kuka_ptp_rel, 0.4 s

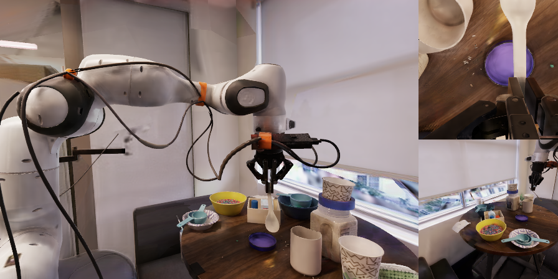R joints 5 3 -17 -94 7 101 -69, 588 -95 220, 9 10 -99, -84 55 -2, 10. Camera 172 -554 407, 43 90 -7, 90 -44 -2

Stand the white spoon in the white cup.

PTP_REL {A1 -4.34, A2 5.35, A3 -0.18, A4 7.48, A5 8.45, A6 -1.78, A7 -4.60}
GRIP(0.4)
